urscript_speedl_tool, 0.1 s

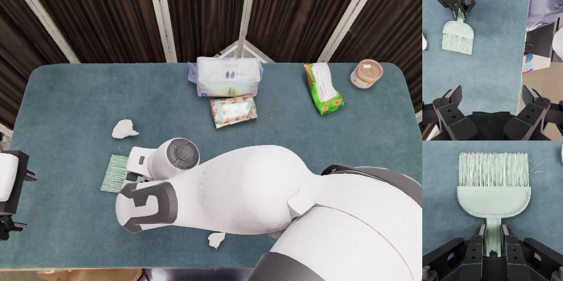R -189 820 208, -41 91 8, 17 -1 99, 20. L -359 538 88, 1 100 -2, 4 -2 -100, 85. Camera 843, 0 93 38, 100 -1 0

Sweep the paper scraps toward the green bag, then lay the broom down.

speedl(in_tool([0.070, 0.003, -0.132, -0.04, -0.06, 0.09]), a=5) # right
rq_move(255) # right
speedl(in_tool([0.000, 0.000, 0.000, 0.00, 0.00, 0.00]), a=5) # left
rq_move(0) # left
